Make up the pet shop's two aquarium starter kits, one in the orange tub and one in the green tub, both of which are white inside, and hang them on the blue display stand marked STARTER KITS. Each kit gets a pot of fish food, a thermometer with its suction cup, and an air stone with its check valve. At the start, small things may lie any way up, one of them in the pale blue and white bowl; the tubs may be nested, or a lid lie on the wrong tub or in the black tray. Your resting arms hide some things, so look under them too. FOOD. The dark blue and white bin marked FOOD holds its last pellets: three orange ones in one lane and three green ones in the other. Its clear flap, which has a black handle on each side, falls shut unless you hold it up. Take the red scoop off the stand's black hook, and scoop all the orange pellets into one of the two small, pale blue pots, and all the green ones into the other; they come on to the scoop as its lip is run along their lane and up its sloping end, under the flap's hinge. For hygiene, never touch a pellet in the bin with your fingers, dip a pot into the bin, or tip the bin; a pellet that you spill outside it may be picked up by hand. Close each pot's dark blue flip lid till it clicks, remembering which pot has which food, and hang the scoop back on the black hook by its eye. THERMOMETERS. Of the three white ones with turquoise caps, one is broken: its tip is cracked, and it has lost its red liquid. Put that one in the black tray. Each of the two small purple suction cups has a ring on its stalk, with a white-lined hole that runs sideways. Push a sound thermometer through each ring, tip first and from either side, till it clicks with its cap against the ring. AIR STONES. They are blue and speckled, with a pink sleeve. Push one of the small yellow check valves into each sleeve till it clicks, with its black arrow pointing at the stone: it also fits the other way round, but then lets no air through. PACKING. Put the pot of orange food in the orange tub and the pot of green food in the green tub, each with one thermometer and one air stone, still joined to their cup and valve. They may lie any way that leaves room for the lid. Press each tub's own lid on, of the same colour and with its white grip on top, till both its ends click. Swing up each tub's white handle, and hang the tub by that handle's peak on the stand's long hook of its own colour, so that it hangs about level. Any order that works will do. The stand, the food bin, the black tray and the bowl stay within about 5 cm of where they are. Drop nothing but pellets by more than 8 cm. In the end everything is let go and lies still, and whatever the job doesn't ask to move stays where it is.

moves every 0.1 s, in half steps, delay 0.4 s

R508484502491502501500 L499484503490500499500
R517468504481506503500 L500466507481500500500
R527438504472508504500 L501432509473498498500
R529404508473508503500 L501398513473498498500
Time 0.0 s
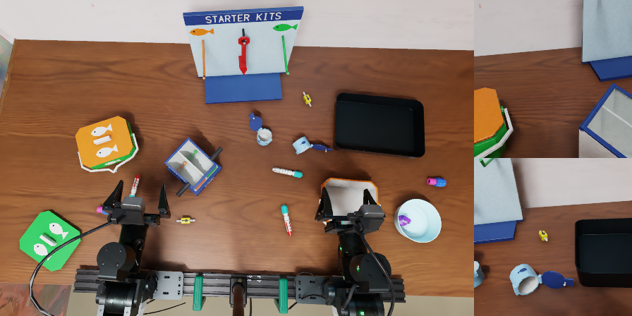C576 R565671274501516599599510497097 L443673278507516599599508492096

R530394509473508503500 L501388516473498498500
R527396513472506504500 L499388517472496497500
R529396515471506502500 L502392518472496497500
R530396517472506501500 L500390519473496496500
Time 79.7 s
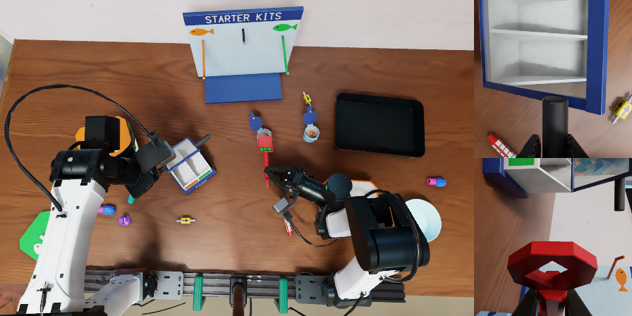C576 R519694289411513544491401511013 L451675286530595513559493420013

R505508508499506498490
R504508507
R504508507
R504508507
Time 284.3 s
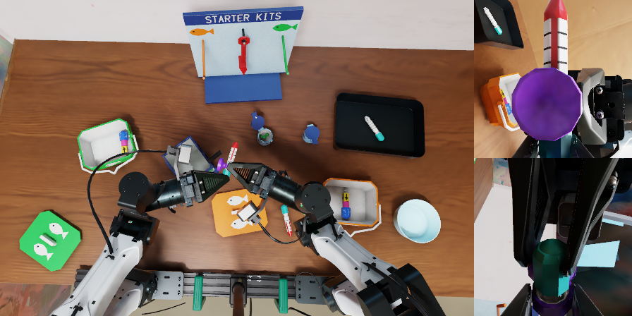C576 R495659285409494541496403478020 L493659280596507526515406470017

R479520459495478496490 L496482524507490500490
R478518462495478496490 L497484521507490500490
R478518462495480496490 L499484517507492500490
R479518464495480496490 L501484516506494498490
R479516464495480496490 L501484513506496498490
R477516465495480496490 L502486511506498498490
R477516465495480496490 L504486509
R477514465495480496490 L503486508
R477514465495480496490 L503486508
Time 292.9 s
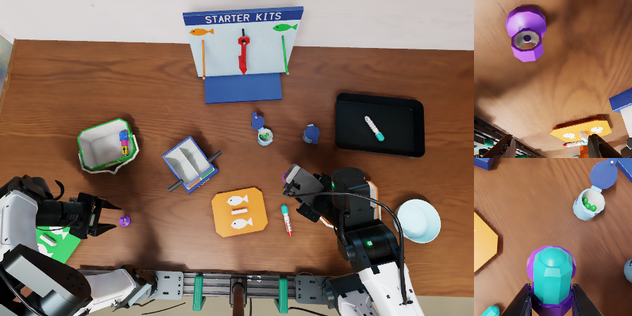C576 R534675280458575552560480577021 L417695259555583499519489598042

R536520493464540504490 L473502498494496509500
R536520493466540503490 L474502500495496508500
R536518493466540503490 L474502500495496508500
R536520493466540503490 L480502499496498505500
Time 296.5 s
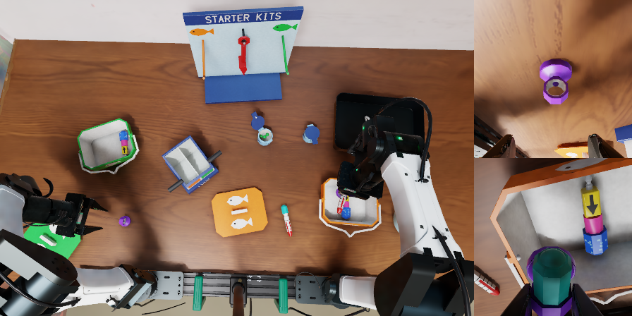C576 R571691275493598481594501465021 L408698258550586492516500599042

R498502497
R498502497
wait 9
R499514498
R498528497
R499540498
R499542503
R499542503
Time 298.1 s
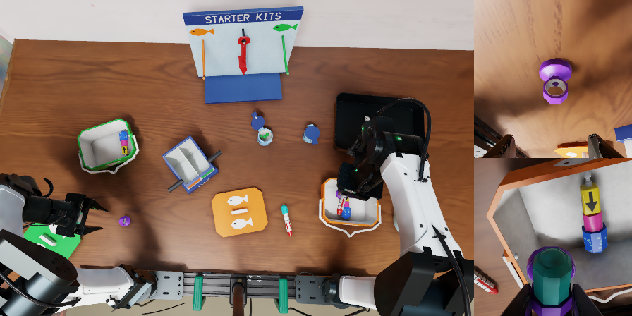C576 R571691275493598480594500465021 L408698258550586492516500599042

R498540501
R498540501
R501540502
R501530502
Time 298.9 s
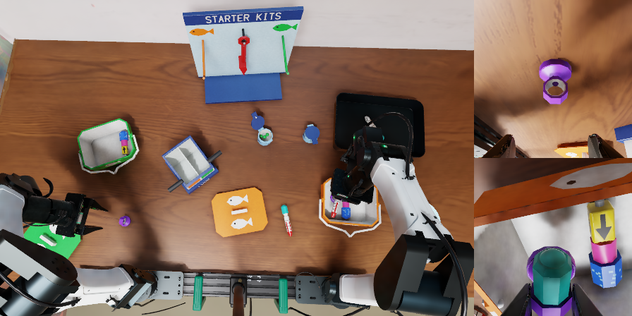C576 R571703273492598480594500465021 L408698258550586492516500599042

R499520503
R499520503
R499520503
R499516503
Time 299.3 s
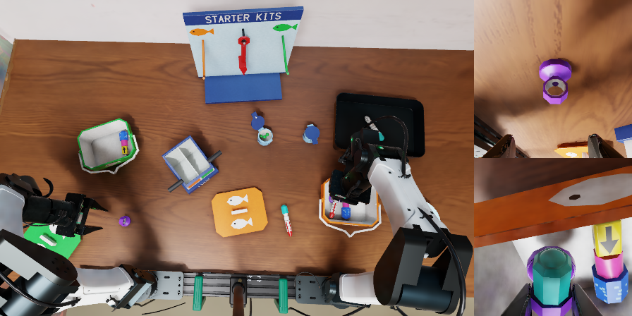C576 R571707273492598479594500465021 L408698258550586492516500599042

R500510504
R500506504
R502504506
R500504504
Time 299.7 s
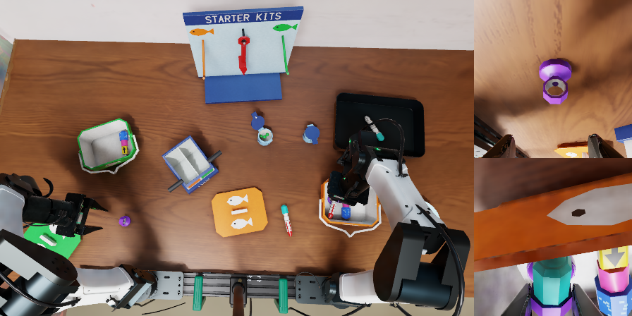C576 R571710273492598479594500465021 L408698258550586492516500599042

R500504504
R500504504
hold
hold
hold
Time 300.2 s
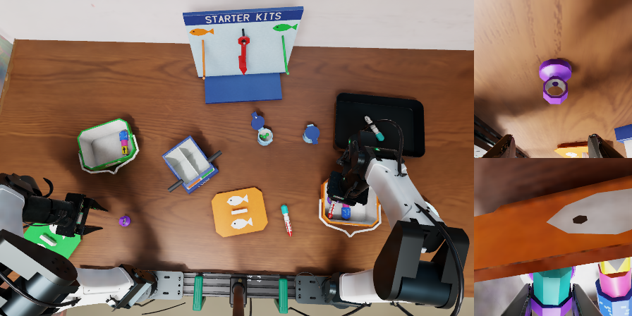C576 R571711273492598479594500465021 L408698258550586492516500599042

hold
R499500503500500500514 L503500498505506508500
R498500501500500500511 L507500496510514515500
R501480502502500499509 L515496490514524522500
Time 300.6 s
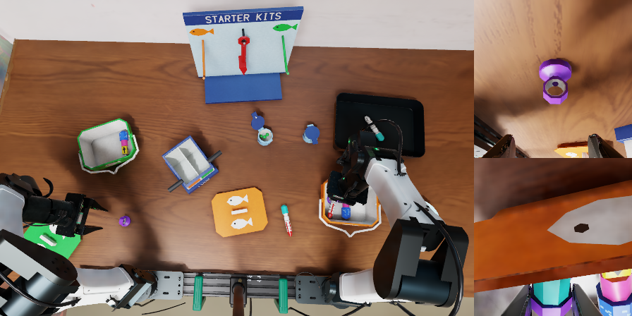C576 R571711273492598479594500465021 L408698258550586492516500599042

R501460502 L523494480516534528500
R500432504 L525496479516540532500
R502406518509500499500 L523498476514542534500
R504420528515500497500 L516500478508532523500
R494430528513496499508 L515502476506532525500
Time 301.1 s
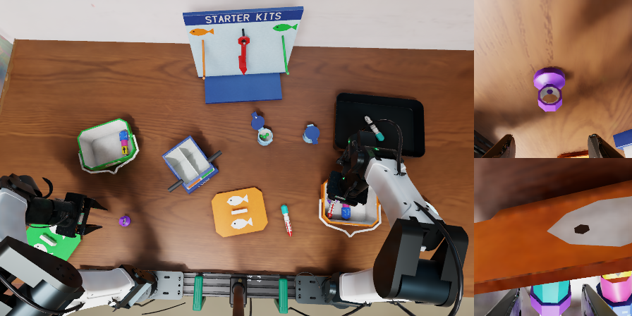C576 R571711272492597478594500465031 L408698259543590497520494598042

R482436516504492500508 L516506478509534530500
R455440515500480500505 L520504475513538535500
R432448520497472499500 L517500475514540536500
R418464517491466501500 L517502475513540535500
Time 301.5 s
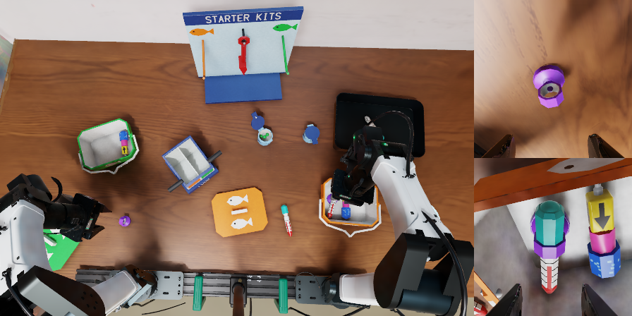C576 R571701272492597476594499465033 L411696258529596501536488593042

R415482516487466501500 L517506475511540536500
R443492511489478502500 L512508478506530527500
R442500509489478502500 L509508477506530527500
R432502508488474503500 L508508479507532529500
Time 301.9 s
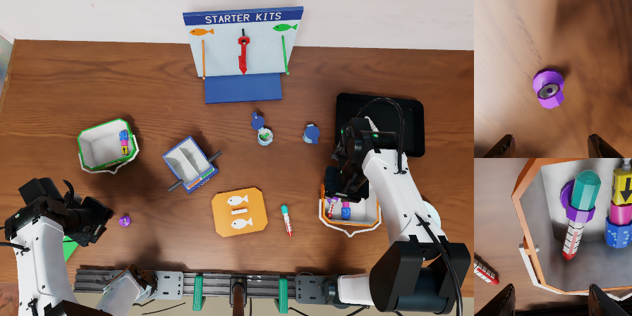C576 R563694273495596471597498477039 L414695258514599508553486584042

R439502508489478502500 L509508480505526526500
R439510506491480504500 L505508482505524526500
R445510507491482504500 L505512482503522524500
R442514506491480504500 L507510481503522524500
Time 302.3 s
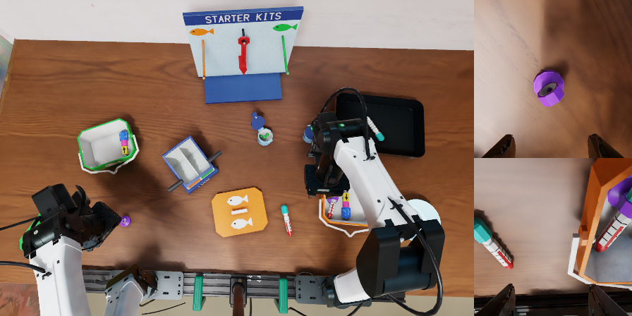C576 R554694273500593464600496491039 L416695257503599514565487575042

R446512504492482505500 L504510483503520519500
R463502505494488506500 L500512486500514514500
R470500505494490506500 L500512486498514515500
R472502504496492505500 L501512487498514515500
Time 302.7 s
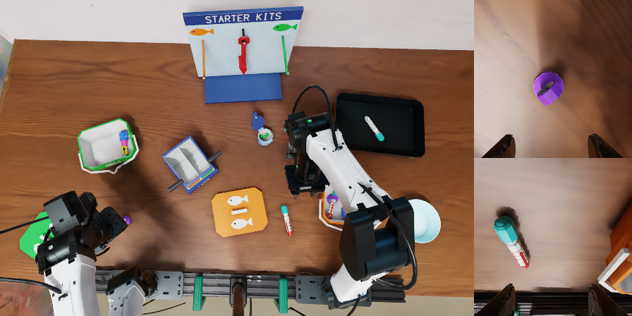C576 R544697274506590457600495505039 L418694256494598521574490566042

R471504502496490505500 L501512487500512514500
R471502502496490505500 L499512487499510513500
R473502506497490507500 L500512486499510513500
R474502505495490508500 L501512487499510513500
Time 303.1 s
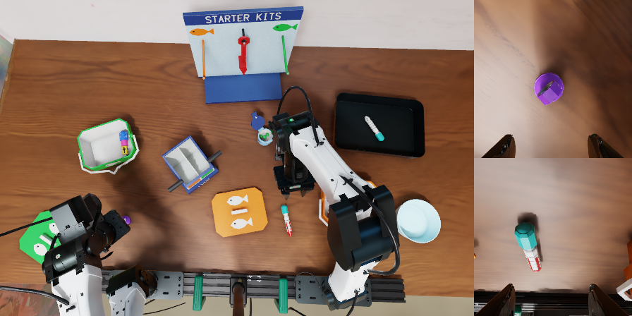C576 R539700274510588454599496512039 L419694255490596525579493561042

R473502503495492508500 L501512487499510513500
R476500503497492507500 L500512488498508511500
R479496501497494507500 L498512489497508509500
R485492503499496506500 L498514489495506508500
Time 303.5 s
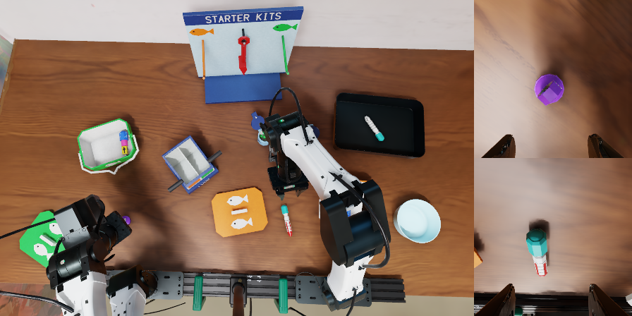C576 R536702274512587452599496517039 L419694255487595528582495557042

R488492503499496506500 L498514489495506508500
R488492503499496506500 L497510492496504505500
R488492503499496506500 L497504495
R489494502
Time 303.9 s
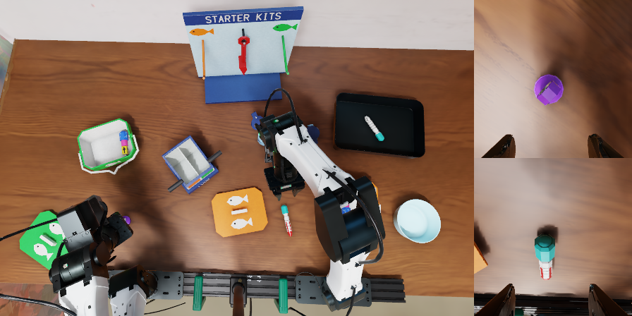C576 R534704274512587451598496519039 L420694254485595529583496555042

R493496500
R497498499
hold
hold
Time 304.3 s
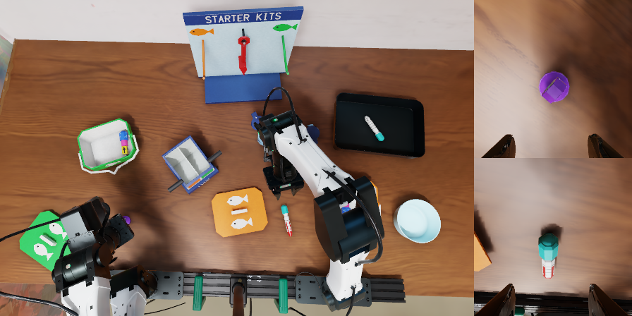C576 R533703274512587451598498520039 L420695253483595527585499553042

hold
L501500502500490500500
L502500503502480499500
L503500505502464499500
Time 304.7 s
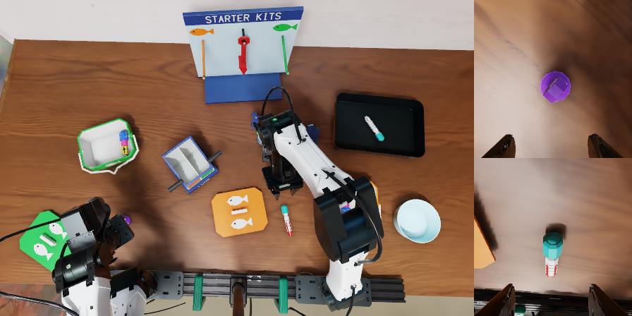C576 R532702274511587451598499521039 L420695253483595527585500553042

L502500506502452499500
L500498507502444499500
L495496508503440501500
L494490513506436501500
L494484516508434502500
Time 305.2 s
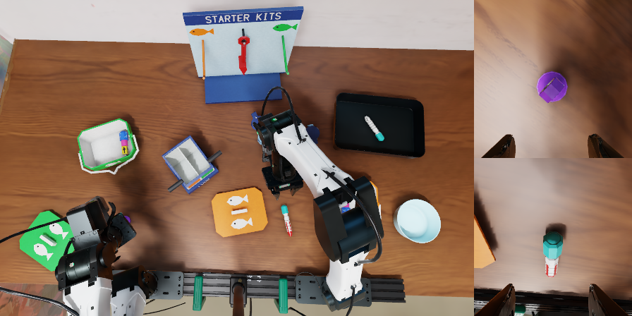C576 R532702274511587451598499521039 L421695254481595526581500558042

L493478519509434503500
L495478518509436503500
L495480518509436503500
L496480519509438503500
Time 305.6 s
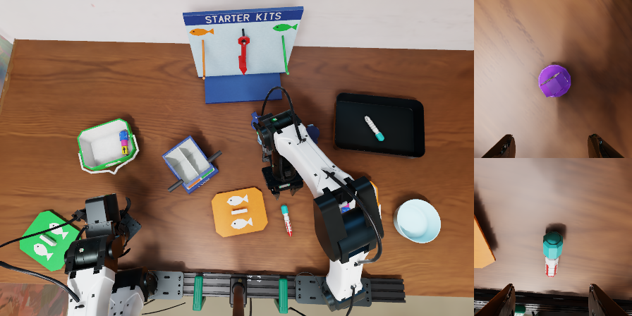C576 R532702274511587451598499521039 L422698254476595518566502575042

L497482518509444503500
L497482518510448505500
L495482515509462503500
L494484513509476503500
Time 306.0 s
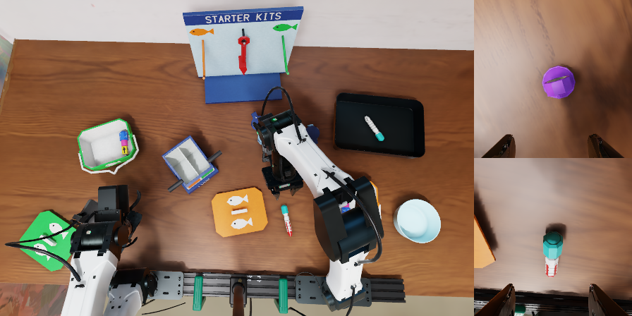C576 R532702274511587451598499521039 L422698254472595511546503589042

L496484512508486502500
L498484511507490503500
L498484511504492502500
L498484511504494502500
